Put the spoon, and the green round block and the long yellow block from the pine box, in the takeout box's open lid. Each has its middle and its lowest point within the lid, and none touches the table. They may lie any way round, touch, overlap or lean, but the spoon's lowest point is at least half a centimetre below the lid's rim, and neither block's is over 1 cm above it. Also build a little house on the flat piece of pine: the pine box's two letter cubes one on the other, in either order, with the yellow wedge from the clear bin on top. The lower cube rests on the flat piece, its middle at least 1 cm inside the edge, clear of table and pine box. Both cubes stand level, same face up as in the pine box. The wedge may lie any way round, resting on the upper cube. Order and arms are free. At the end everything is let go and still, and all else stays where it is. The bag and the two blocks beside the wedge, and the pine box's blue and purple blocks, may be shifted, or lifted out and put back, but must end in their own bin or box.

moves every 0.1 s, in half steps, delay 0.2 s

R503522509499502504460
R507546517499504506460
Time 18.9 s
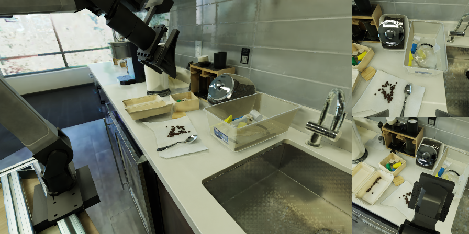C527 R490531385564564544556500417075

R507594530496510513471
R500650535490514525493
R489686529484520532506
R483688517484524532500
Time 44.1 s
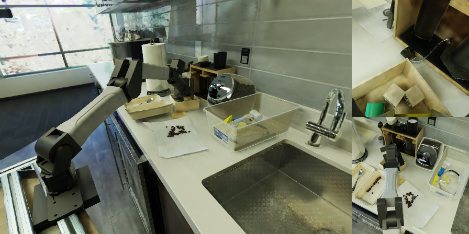C527 R509593485539563567592480465057

R497502495
R497500495
R499500496
hold
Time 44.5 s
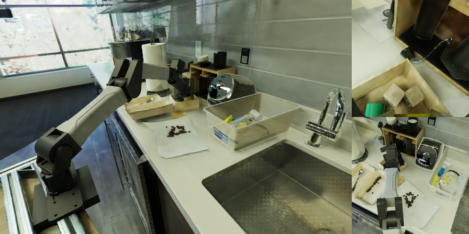C527 R509593486539562568592480465057

hold
R495478503500500498500
R494456509505500497500
R499412516512500492500
R503366521520500489500
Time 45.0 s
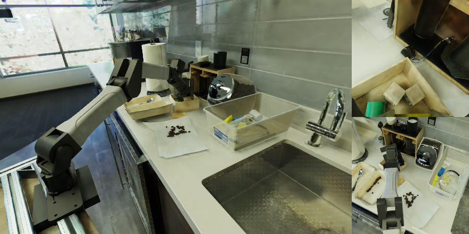C527 R509593485539563567592481465057

R501324529527498484500
R500288535536496480500
R480292543536492482500
R460320546531486483500
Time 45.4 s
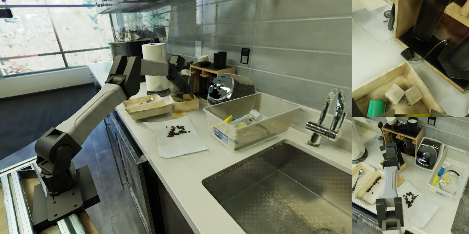C527 R508586484539562568592480465057

R428382557524476490500
R400432566517468497500
R379470567510462502500
R369488567508458503500
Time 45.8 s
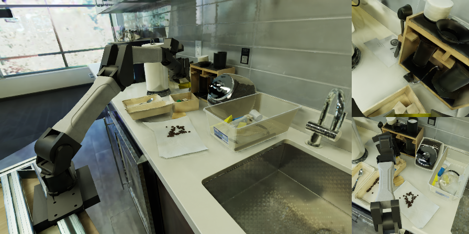C527 R503567490538553576592479468057

R366496561505456505500
R367498557507456505500
R368504549505456505500
R365514544505456507500
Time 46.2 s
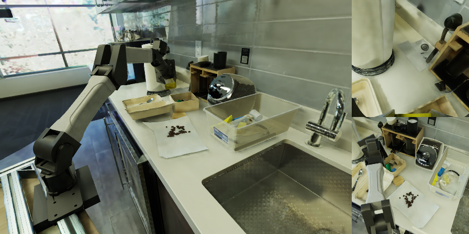C527 R483570498520555581598482488057

R363508542505456507500
R360510537505456507500
R359516531505456507500
R358528523503456509500
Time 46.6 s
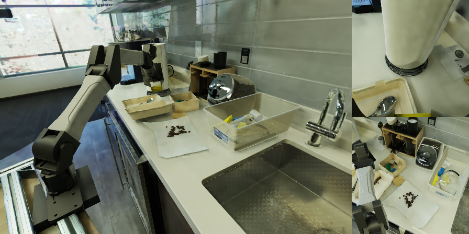C527 R462574503500557582599486510057

R367534516503460509500
R380530516503462509500
R417538510501474508500
R452546508499484506500
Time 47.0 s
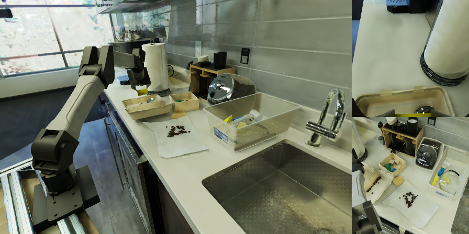C527 R440579505480558579595491531057

R479550507497492504500
R491550505497496504500
R497536508
R496520510
